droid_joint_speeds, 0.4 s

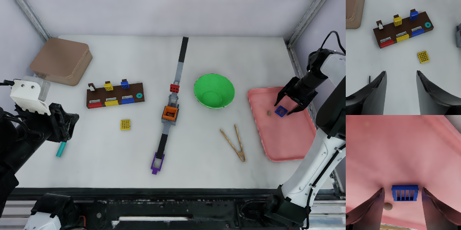R joints -23 132 104 -62 0 23, 384 -455 16, 0 -1 -100, -71 -71 1, 48. L joints -8 34 45 -35 4 2, 235 269 249, 90 -18 -41, -20 -98 0, 41. Camera 1 4 715, 44 -2 -90, 0 -100 2

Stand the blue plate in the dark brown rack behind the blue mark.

[0.05, -0.20, -0.04, -0.10, 0.02, -0.02, 0.76, 0.00, 0.00, 0.00, 0.00, 0.00, 0.00, 0.53]
